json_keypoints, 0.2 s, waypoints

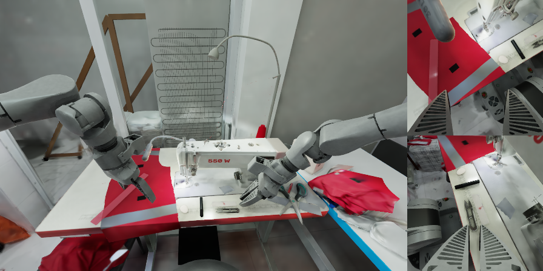R 324 -151 66, 12 48 -87, 96 -29 -2, 22. L 291 242 162, 18 -9 -98, -46 -89 0, 119. Base. Camera -116 26 630, 87 -3 -50, -3 -100 1
{"right": {"points": [308.8, -208.2, 170.7, 303.6, -144.6, 66.9, 343.9, -156.9, 65.9]}, "left": {"points": [269.5, 252.6, 279.9, 259.7, 180.0, 162.2, 323.3, 303.4, 162.6]}, "base": [0.0, 0.0, 0.000]}

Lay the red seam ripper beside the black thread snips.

{"right": {"points": [309.9, -226.2, 171.9, 310.9, -162.3, 68.1, 349.8, -180.4, 66.2]}, "left": {"points": [269.3, 252.6, 280.0, 259.5, 179.9, 162.4, 323.1, 303.3, 162.7]}}
